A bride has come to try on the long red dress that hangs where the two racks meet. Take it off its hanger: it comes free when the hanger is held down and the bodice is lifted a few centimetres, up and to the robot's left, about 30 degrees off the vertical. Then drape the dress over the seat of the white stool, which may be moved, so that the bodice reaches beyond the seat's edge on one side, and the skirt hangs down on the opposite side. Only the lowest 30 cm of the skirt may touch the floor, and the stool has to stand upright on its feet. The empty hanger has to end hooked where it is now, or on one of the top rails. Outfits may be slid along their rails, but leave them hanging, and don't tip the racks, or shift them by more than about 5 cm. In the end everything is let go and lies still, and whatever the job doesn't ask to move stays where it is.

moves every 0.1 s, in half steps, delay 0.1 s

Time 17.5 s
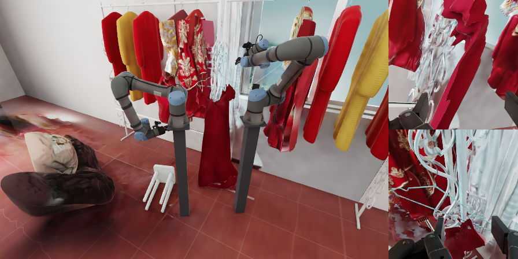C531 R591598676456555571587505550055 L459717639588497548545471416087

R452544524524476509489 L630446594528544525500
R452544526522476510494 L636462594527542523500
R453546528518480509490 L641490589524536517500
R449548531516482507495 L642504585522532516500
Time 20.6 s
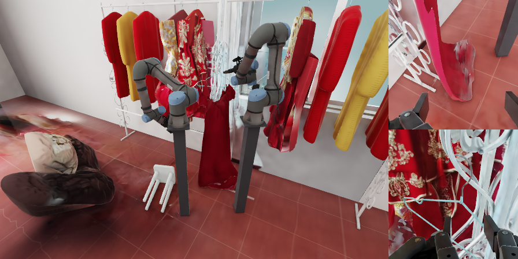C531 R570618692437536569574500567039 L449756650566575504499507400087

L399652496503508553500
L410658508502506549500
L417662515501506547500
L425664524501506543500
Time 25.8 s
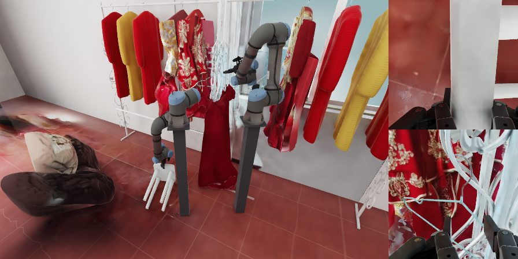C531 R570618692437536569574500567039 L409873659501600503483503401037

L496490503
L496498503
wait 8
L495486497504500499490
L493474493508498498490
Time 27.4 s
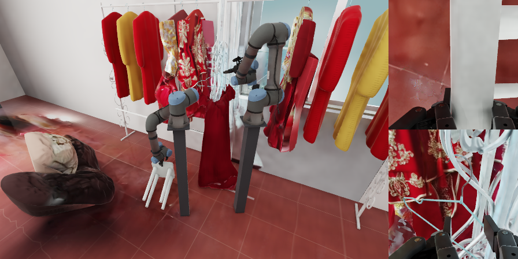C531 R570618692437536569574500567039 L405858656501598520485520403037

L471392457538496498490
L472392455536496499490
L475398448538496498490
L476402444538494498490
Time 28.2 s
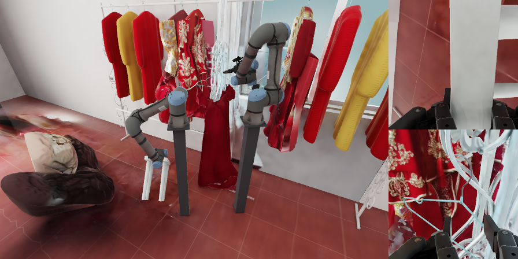C531 R570618692437536569574500567039 L395823636501577564492564424037

L495450438540496498490
L498456441540494498490
L503470444538494498490
L505476446536494499490
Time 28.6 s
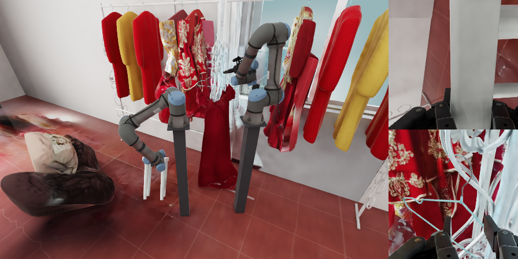C531 R570618692437536569574500567039 L394815624499558581495581442037

L508488449535496499490
L509492453534496497490
L511502457534496497490
L516508458534496497490
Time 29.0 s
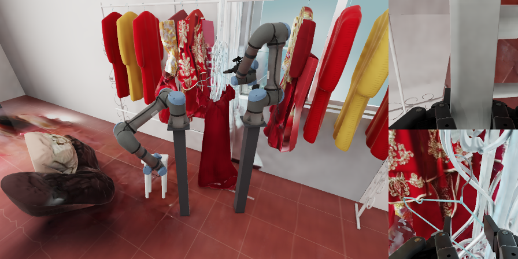C531 R570618692437536569574500567039 L395813615498540592497592460037

L523520463535496499490
L523524465534496497490
L526536470534496497490
L527544472536496497490
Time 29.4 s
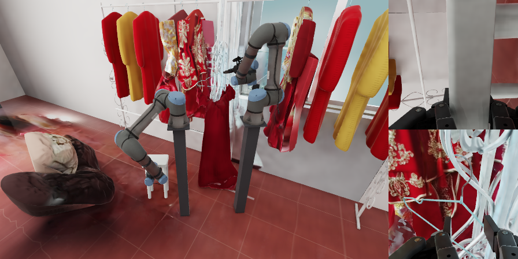C531 R570618692437536569574500567039 L398818606496520598499598480037

L526554478535496499490
L525554483534496497490
L521544494522498497490
L515534501514498497490
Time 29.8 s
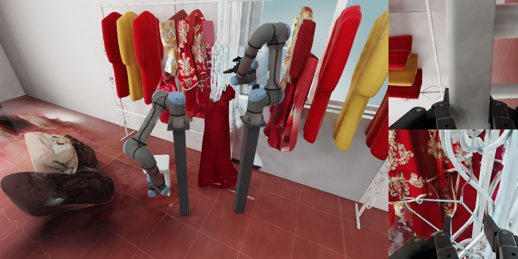C531 R570618692437536569574500567039 L401828602493500600500600500037

L509520506
L506516507
L508510509
L506510507
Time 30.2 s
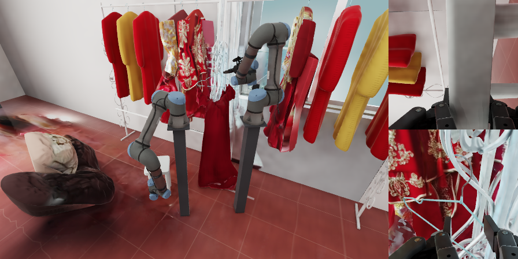C531 R570618692437536569574500567039 L402832601493499600500600501037

L506504509
L506500507
L506498509
L506500507
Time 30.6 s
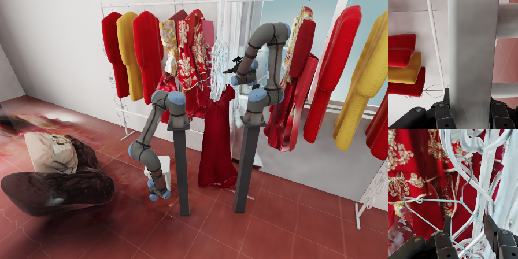C531 R570618692437536569574500567039 L402833602493499600500600501037

L506500507
L506498507
L505498505
L503498504
hold
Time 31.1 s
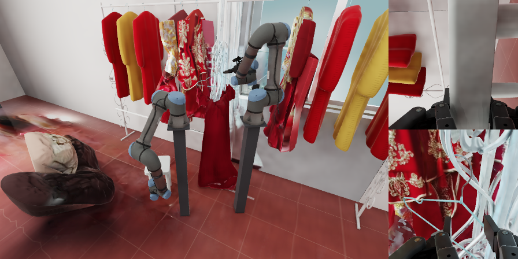C531 R570618692437536569574500567039 L403833602493498600500600502037

hold
hold
L500500502500500500540
L500500502500500500540
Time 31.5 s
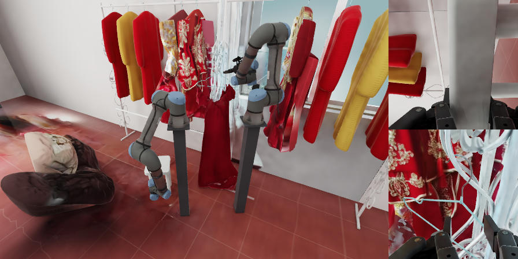C531 R570618692437536569574500567039 L402832602493498600500600502037

L500500500500500500540
L500500500500500500540
L500500500500500500532
L500502498500500500521
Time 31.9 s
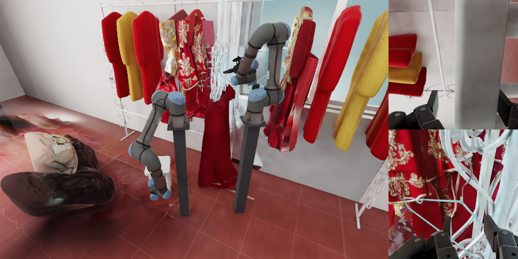C531 R570618692437536569574500567039 L403832603493498600501600502079

L500502498500500500509
hold
hold
hold
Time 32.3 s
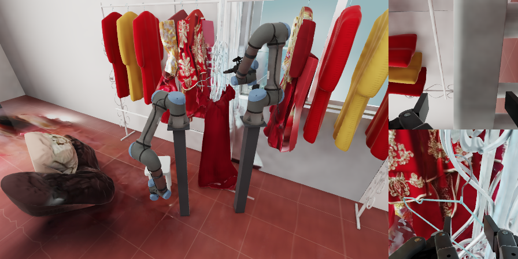C531 R570618692437536569574500567039 L403833602493498600501600502087

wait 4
L502500489
L501500477
L503500456
L502500442
L502500432
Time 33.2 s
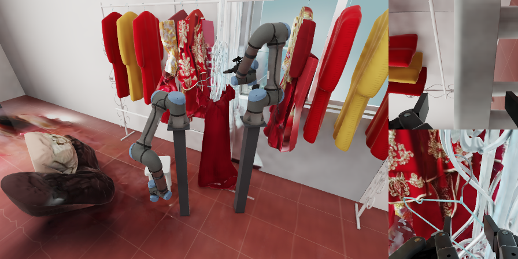C531 R570618692437536569574500567039 L403833596493498600501600502087

L502500430
L504500430
L504500430
L503500444
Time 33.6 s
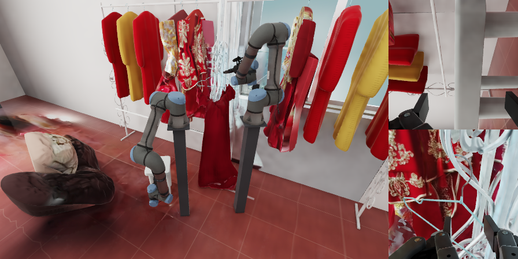C531 R570618692437536569574500567039 L404833584493498600501600502087

L502500459
L500500480
L500500488
L497498496
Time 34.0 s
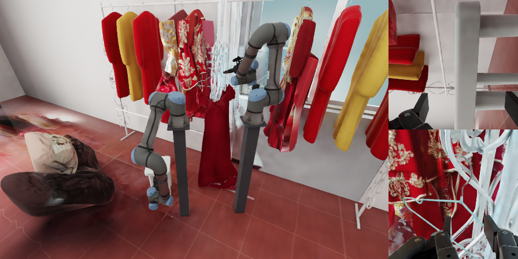C531 R570618692437536569574500567039 L405833579493498600501600502087

hold
hold
hold
hold
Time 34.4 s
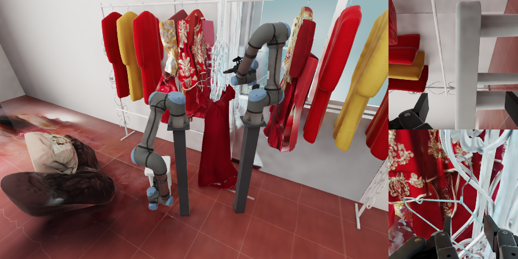C531 R570618692437536569574500567039 L404832579493498600501600502087

L500488498
L502474498500502498500
L502436500498504492500
L504410497498508488500
L505372497499510484500
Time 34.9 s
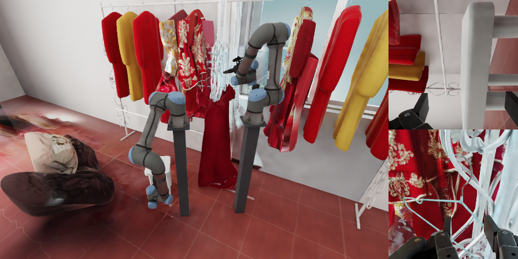C531 R570618692437536569574500567039 L405823579495499600505600501087

L505358497499512484500
L511344506497514478500
L517346515495518475500
L537354539493528465500
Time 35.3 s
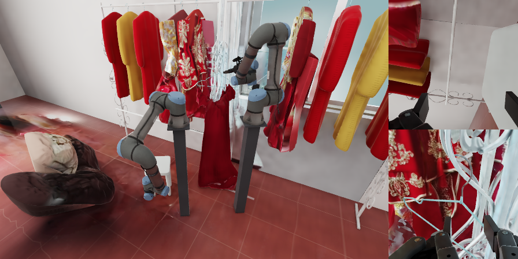C531 R570618692437536569574500567039 L407796580504501600518598499087

L549362559489536457500
L561374579486540452500
L562382583484542452500
L567390586484542452500
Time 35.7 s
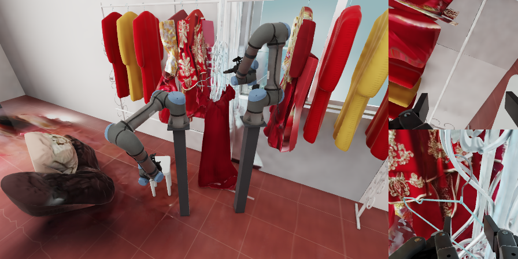C531 R570618692437536569574500567039 L416772592528504596543589484087

L571388587482544453500
L576386590478542453500
L578384592477544456500
L583384593473544461500
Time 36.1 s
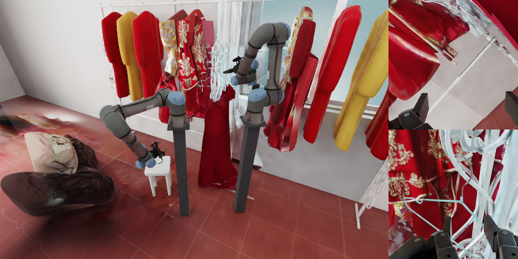C531 R570618692437536569574500567039 L430751609554503584559570459087

L587382594470544463500
L591384595467544468500
L593386595467544468500
L595390595468544472500
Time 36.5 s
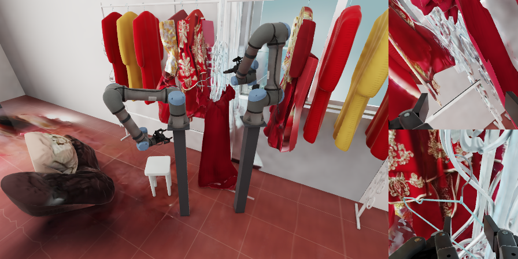C531 R570618692437536569574500567039 L446730627576504564556546431087

L597392594466544472500
L608406596467542478500
L618422596466542483500
L632448597467538490500
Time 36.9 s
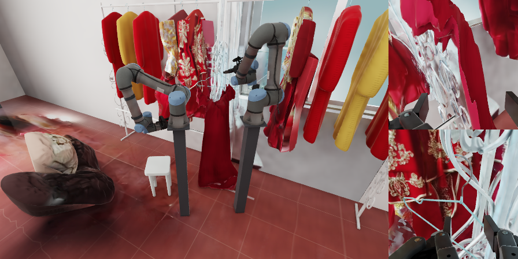C531 R570618692437536569574500567039 L465713644591503541539521411087

L638464596469538496500
L643488589473532499500
L642504585478530503500
L635536568484520501500
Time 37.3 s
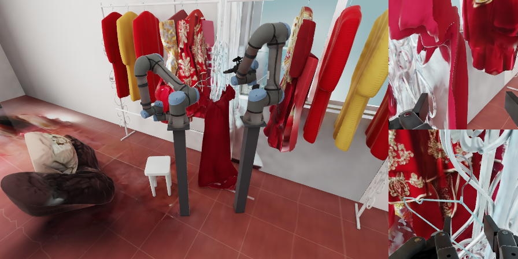C531 R570618692437536569574500567039 L491709661598507519519504402087

L625558554490514502500
L605572533496506499500
L591570526
L561552516
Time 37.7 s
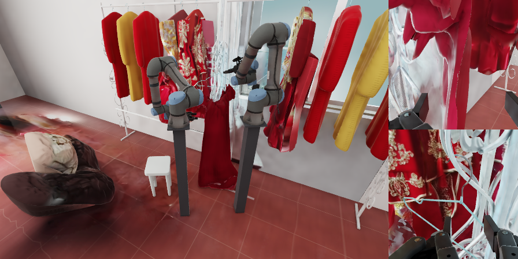C531 R570618692437536569574500567039 L511720670599508513513500401087

L543536510
L519516502
L510508500
hold
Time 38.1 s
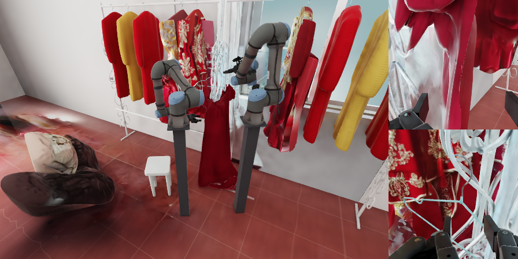C531 R570618692437536569574500567039 L516725671599508512512500401087

hold
R494502509 L513508501
R485502517 L526512505
R472504532 L549520510500500500489
R463506540 L562524516500500500489
